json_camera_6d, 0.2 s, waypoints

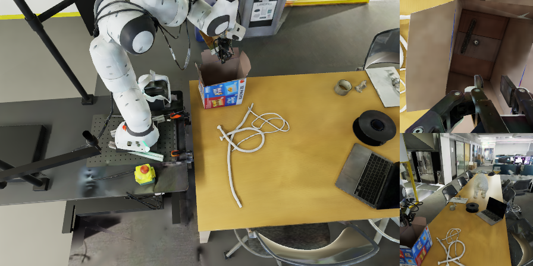R 112 -372 1288, 0 46 89, -38 -82 43, 29. Camera 1319, -1 -45 -89
{"arm": {"position": [0.112, -0.372, 1.288], "rotation": [-0.926, 0.337, -0.170, -0.378, -0.822, 0.425], "gripper": 0.029}}

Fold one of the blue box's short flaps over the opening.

{"arm": {"position": [0.125, -0.376, 1.288], "rotation": [-0.929, 0.331, -0.167, -0.371, -0.825, 0.427], "gripper": 0.003}}
